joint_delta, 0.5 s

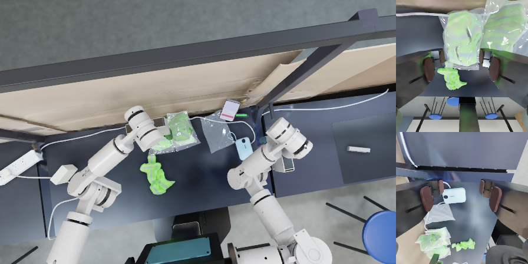R joints 152 -108 -62 -99 120 -142 -142, 346 -435 127, -2 2 -100, -100 3 2, 101. L joints -156 -111 147 -55 -53 110 -66, 497 57 113, -13 0 -99, 1 -100 0, 101. Camera 398 -116 1446, 7 -2 -100, -17 -99 0

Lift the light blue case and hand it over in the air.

R502501500503500501501500 L470495484500485524493499
